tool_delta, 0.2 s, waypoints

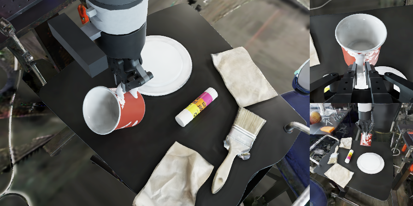R -57 391 244, -6 100 -3, -67 -1 74, 12. Camera 541, 0 89 45, 100 0 0

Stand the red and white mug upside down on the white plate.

R518486491502467501488
